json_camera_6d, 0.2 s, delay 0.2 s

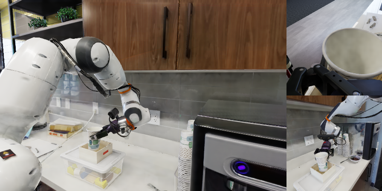R -285 226 835, -94 34 2, -1 -8 100, 81. Camera 562, 2 -99 -12
{"arm": {"position": [-0.285, 0.226, 0.835], "rotation": [-0.344, -0.935, -0.083, -0.010, -0.085, 0.996], "gripper": 0.081}}

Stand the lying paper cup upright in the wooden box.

{"arm": {"position": [-0.285, 0.272, 0.840], "rotation": [-0.353, -0.930, -0.107, -0.010, -0.111, 0.994], "gripper": 0.082}}
